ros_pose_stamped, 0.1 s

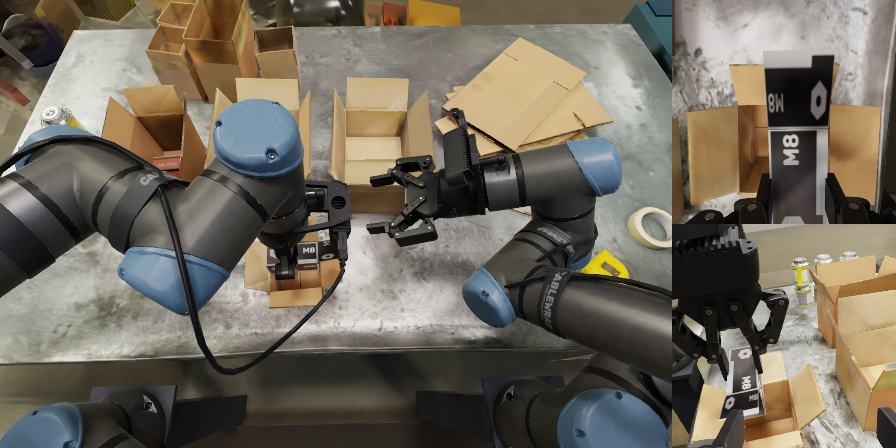R 338 -70 256, 9 90 -42, 99 -13 -8, 87. L 276 61 202, 1 0 -100, -100 -5 -1, 37. Camera 72 -7 749, 43 -2 -90, -2 -100 1
right_pose: {position: {x: 0.3378, y: -0.0703, z: 0.2556}, orientation: {x: -0.647, y: -0.540, z: -0.382, w: 0.378}}
right_gripper: {position: 0.0871}
left_pose: {position: {x: 0.2761, y: 0.0610, z: 0.2018}, orientation: {x: -0.724, y: 0.690, z: -0.001, w: 0.002}}
left_gripper: {position: 0.0367}

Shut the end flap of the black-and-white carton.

right_pose: {position: {x: 0.3010, y: -0.0593, z: 0.2478}, orientation: {x: -0.591, y: -0.578, z: -0.390, w: 0.406}}
left_pose: {position: {x: 0.2761, y: 0.0611, z: 0.2019}, orientation: {x: -0.724, y: 0.689, z: -0.001, w: 0.002}}
left_gripper: {position: 0.0234}
